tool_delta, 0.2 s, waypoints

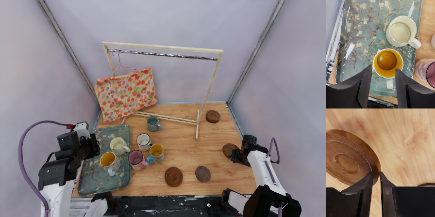R 396 783 278, 24 96 15, -37 23 -90, 12. L -355 592 265, -18 67 72, 97 0 25, 37. Camera 873, -2 75 66, 100 3 0

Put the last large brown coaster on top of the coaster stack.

R475432491514499508488 L489519503503500498499
